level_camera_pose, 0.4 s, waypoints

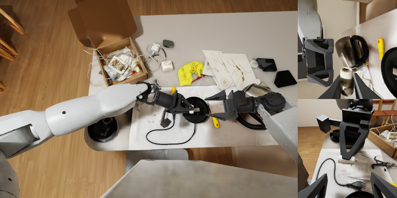R 232 562 166, -97 25 1, 1 0 100, 60. L 163 583 163, 93 25 -27, -26 96 -1, 17. Base. Head 0 70. Camera 781, -1 94 34, 100 1 0
R558640292403525501501500600060 L541646291593525473474596499017 B500500500 E500500

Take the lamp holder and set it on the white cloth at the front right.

R558640292403525501502501600060 L541646291593525473474597499012
